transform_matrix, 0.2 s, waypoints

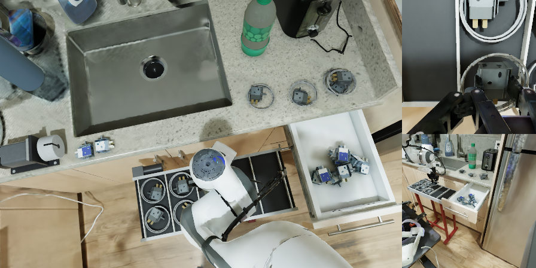R 533 198 -76, -1 0 -100, -16 99 0, 36. Camera 444 181 850, 26 5 -97, -4 -100 -6
matrix: -0.988 -0.157 -0.006 0.533 -0.157 0.988 0.001 0.198 0.006 0.002 -1.000 -0.076; gripper: 0.036

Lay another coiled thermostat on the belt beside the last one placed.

matrix: -0.988 -0.150 0.020 0.550 -0.150 0.989 0.002 0.202 -0.020 -0.001 -1.000 -0.100; gripper: 0.000
